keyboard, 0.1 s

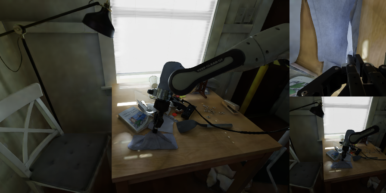R 65 508 499, -21 92 -34, 5 -34 -94, 9. Camera 591, 1 52 85, 100 -3 0

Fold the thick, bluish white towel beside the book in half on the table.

> f3 w1 k1 x9
